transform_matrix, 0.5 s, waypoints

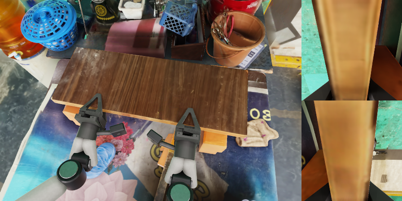R 431 -118 131, 100 -3 -6, 6 0 100, 27. L 444 165 130, 100 -3 -6, -6 0 -100, 27. Camera 211 -89 727, 38 14 -91, 16 -98 -8
right matrix: 0.031 0.056 0.998 0.431 1.000 -0.001 -0.031 -0.118 -0.001 0.998 -0.056 0.131; gripper: 0.027
left matrix: -0.029 -0.060 0.998 0.444 -1.000 0.001 -0.029 0.165 0.001 -0.998 -0.060 0.130; gripper: 0.027

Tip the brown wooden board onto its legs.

right matrix: 0.038 0.010 0.999 0.435 0.999 0.005 -0.038 -0.121 -0.005 1.000 -0.009 0.131; gripper: 0.000
left matrix: -0.035 -0.007 0.999 0.446 -0.999 0.001 -0.035 0.160 0.000 -1.000 -0.007 0.134; gripper: 0.000
